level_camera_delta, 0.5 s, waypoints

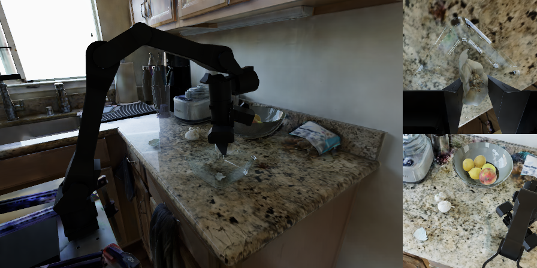R 56 258 545, 8 100 3, -13 5 -99, 26. Camera 360, -1 36 93, 100 3 0

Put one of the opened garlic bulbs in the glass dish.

R507508493500502500495
